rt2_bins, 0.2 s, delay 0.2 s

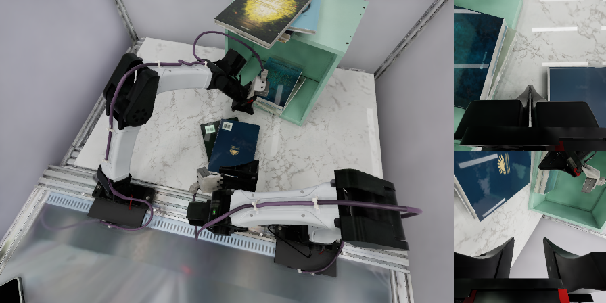R 130 -96 139, 90 1 -44, 44 3 90, 48. L 383 -63 65, 0 -79 -62, -100 1 -1, 0. Camera -93 -68 717, 41 9 -91, 21 -98 0

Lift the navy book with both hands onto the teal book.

0 127 134 107 130 122 126 113 128 128 128 128 128 128 255
